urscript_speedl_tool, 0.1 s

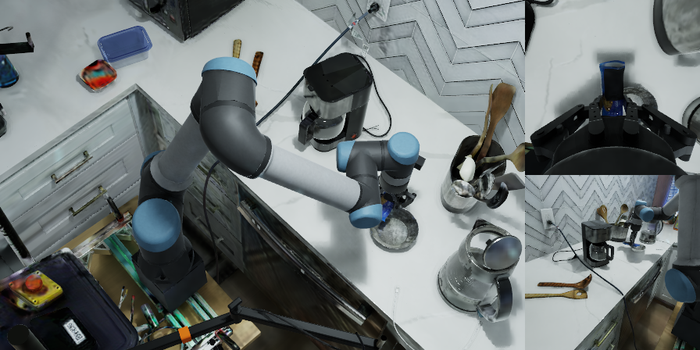R 346 1574 876, 3 100 6, 83 0 -55, 41. Camera 1645, 0 85 52, 100 0 0

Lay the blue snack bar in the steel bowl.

speedl(in_tool([-0.096, 0.113, -0.009, 0.00, 0.00, 0.00]), a=5)
rq_move(253)
